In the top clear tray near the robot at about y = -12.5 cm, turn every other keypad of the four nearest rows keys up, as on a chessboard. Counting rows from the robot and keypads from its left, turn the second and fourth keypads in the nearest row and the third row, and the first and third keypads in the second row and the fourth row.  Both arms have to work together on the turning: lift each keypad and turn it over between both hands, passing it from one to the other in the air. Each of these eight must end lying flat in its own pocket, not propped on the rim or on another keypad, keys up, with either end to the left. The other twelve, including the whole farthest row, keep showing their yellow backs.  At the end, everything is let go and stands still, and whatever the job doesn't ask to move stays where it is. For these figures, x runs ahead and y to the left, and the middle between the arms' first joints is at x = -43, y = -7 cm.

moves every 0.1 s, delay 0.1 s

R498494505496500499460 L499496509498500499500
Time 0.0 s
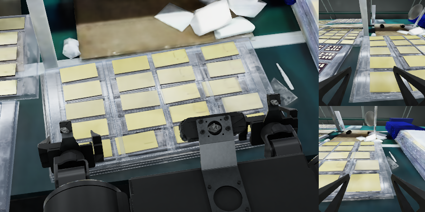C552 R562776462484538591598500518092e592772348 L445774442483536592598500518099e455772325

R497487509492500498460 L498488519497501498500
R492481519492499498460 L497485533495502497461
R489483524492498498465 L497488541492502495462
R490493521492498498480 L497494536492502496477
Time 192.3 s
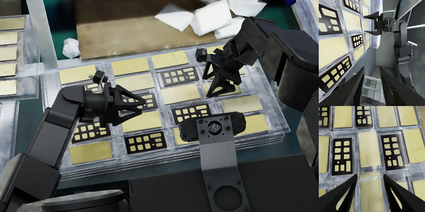C552 R531786492447584494488499599062e577705438 L489762456595526516526404505036e420745373

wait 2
R502501500500500498500
R504502500500500496500
R505502501500500496500
R503502501501500497500
R505503502501500496500
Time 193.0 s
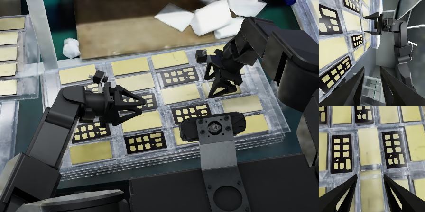C552 R533788492452587495488499599062e577705438 L489762456595526516526404505036e420745373

R500500500
R500500500500500500500
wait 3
R498499500500500502500
R496497499500500503500
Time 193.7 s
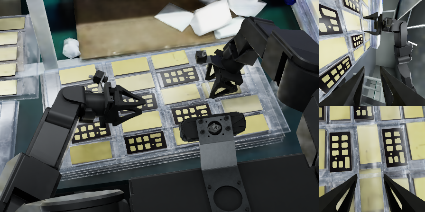C552 R532787492451587494487499599062e577705438 L489762456595526516526404505036e420745373

R498499499
R499500498e499500500
R502502499499500499500
R512506500500498493500
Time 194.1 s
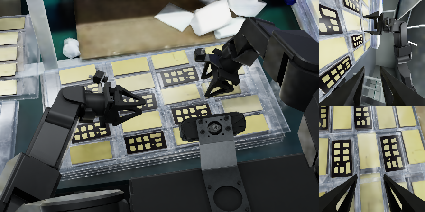C552 R531788490449586493486500599062e577705438 L489762456595526516526404505036e420745373

R500500500500500500500
R500500500
hold
hold
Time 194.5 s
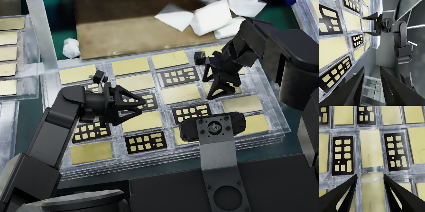C552 R531788491449586493486500599062e576705438 L489762456595526516526404505036e420745373

hold
R492494499499500505500
R484489498498500511500
R490484501500500506500
R500482503501499498500
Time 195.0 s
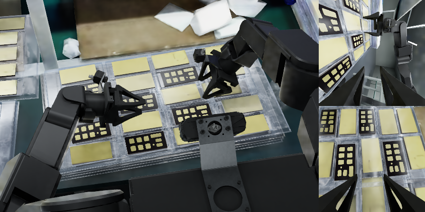C552 R528786490445583492486501599062e576704439 L489762456595526516526404505036e420745373

R504481508501498498500
R508485516502499497500
R509491517503501495500
R503502507502502496500
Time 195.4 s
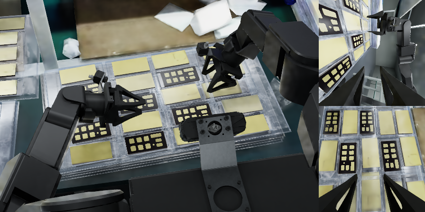C552 R531780493447585492484499599062e574701439 L489762456595526516526404505036e420745373

R501507500
R500509497e494505499
R500509496e493504499
R508511497500498496500
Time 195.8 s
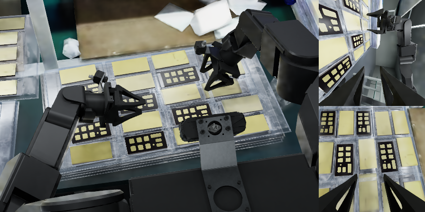C552 R530783493446584493485499599062e572700439 L489762456595526516526404505036e420745373

R502508498
R503509499e499507499
R500508498e500507499
R491503497498503504500
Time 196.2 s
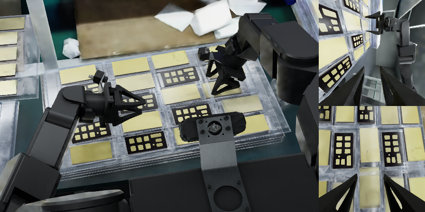C552 R531785492447584492485499599062e571701439 L489762456595526516526404505036e420745373

R500503499
R501503500
R501503500
R501503500
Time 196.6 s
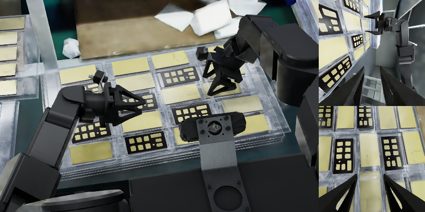C552 R531785492446584492485500599062e571702439 L489762456595526516526404505036e420745373

R500503500
R500503500
R499502500
hold
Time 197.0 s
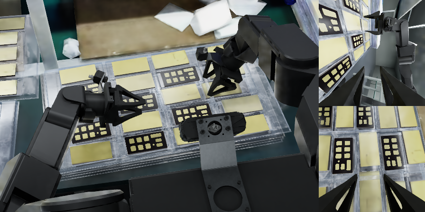C552 R531785492447584492485500599062e571702439 L489762456595526516526404505036e420745373

Re505501500
Re506501500
R488495500499502507500
R498497500
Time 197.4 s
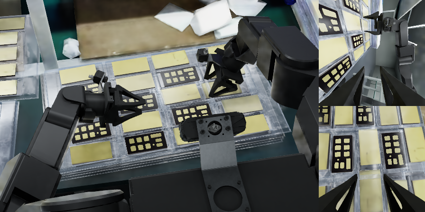C552 R531786492447584492486500599062e571703439 L489762456595526516526404505036e420745373

hold
R499498501
R498498501
R498498500
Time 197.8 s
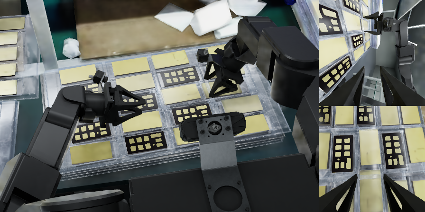C552 R532786492448585492485500599062e571703439 L489762456595526516526404505036e420745373

hold
hold
hold
hold
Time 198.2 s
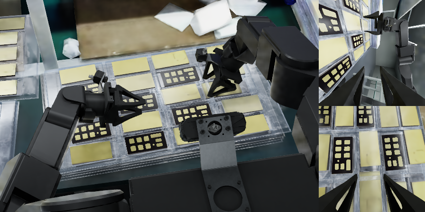C552 R531786492447585492485500599062e571703439 L489762456595526516526404505036e420745373

hold
hold
R502501500500500499500
R504502500500500497500
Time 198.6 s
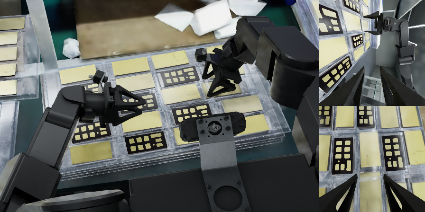C552 R531786492448585492484500599062e571703439 L489762456595526516526404505036e420745373

R505503500500500496500
R505503501501501496500
R508504502501501496500e504501500
R505502501500500498500
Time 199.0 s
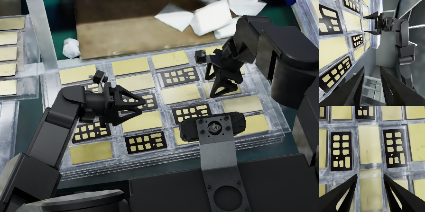C552 R532786492451587492485500599062e571703439 L489762456595526516526404505036e420745373

R511506501501500494500
R512506502501501493500e501500500
R506503500500500496500
R510505500500500494500
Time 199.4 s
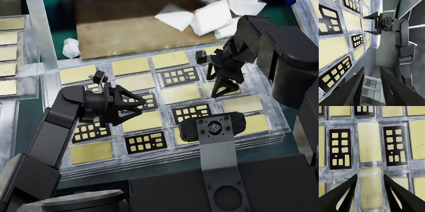C552 R535788492457590493485500599062e572703439 L489762456595526516526404505036e420745373

R509505500500500495500
R510504500500500496500
R512505500500500494500
R511505501500500494500
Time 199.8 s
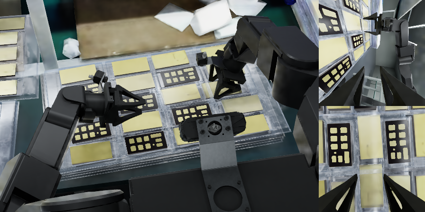C552 R536789492460591493484501599062e571703439 L489762456595526516526404505036e420745373

R511505501500500494500
R500500500500500500500
R500500500500500500500
hold
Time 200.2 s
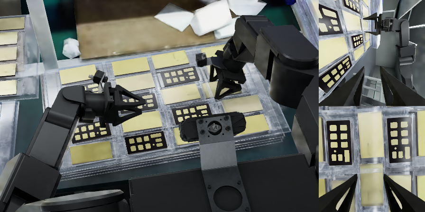C552 R536789492461592492483501599062e570703439 L489762456595526516526404505036e420745373

R502501500
R503501501
R502501500500500499483
R503502500500500499483
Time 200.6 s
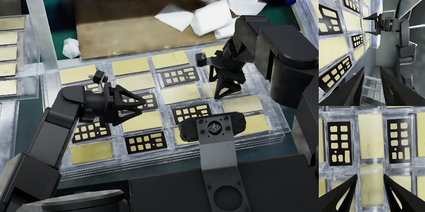C552 R536789492461592492483501599053e569702439 L489762456595526516526404505036e420745373

R503502501500500499491
R504502501500500498493
R503502501500501498493e502501500
R502501500500501499493e506501500
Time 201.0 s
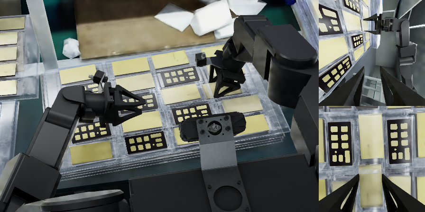C552 R538789492466594492481501598053e569702439 L489762456595526516526404505036e420745373

R494495500499502505490
R505495500
R504485505500500499504
R500478507
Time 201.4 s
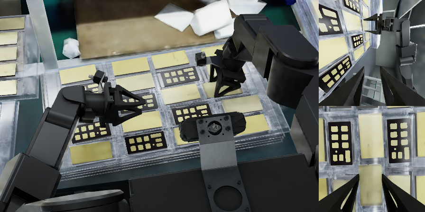C552 R537787492463592491483503598053e574703439 L489762456595526516526404505036e420745373

R489473500502500501490
R480473490
R470478478500498511504e552521491
R466489472499498510500e531521490
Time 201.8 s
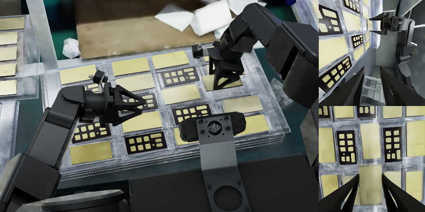C552 R532778489459591492488503599052e584705437 L489762456595526516526404505036e420745373

R475495472501495503490
R469491471500496508490
R473489474501498508504
R476487478502499508500
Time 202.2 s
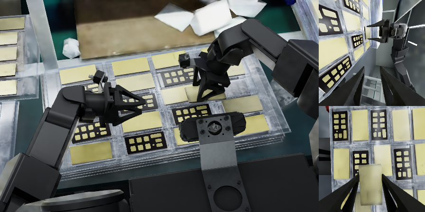C552 R520778477455589490484503599052e592713434 L489762456595526516526404505036e420745373

R474486476501498508500
R473484474500498509490
R474484476501498508490
R478482479501499507504
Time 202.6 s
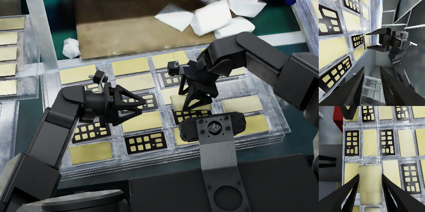C552 R511775468449585489483503598052e595718431 L489762456595526516526404505036e420745373

R481481483501500507500
R485481487502499507490
R489483490501500506490
R493486495501501504504
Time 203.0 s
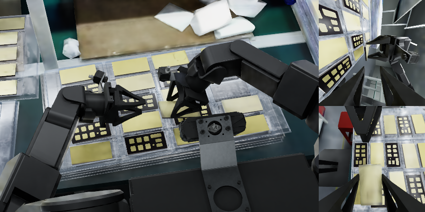C552 R504771460443581488482503598052e596721429 L489762456595526516526404505036e420745373

R491483493502500504500
R487478490501500504490
R490481493501500504490
R495488499502500503504
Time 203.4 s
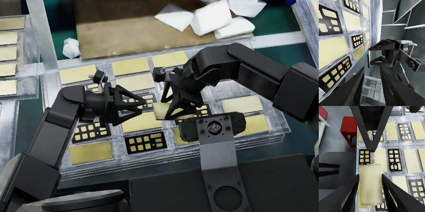C552 R501767456441580487482503598052e596722429 L489762456595526516526404505036e420745373

R499493503
R499493504502500502490
R500492504
R500492505502501502504
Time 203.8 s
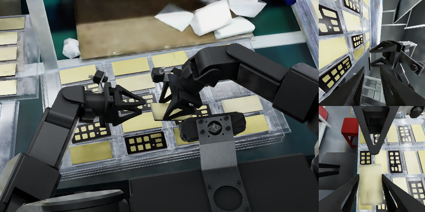C552 R501766457441579488482502598052e597722429 L489762456595526516526404505036e420745373

R500494503
R501498501
R501500501500500500490
hold
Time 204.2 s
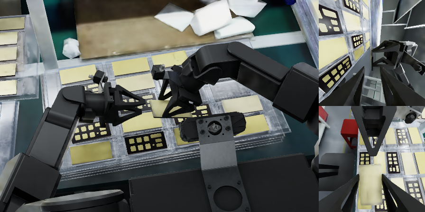C552 R501765457440579488482501598052e597722429 L489762456595526516526404505036e420745373

R501500502500501500504
R501500502
hold
R500500500500500500490
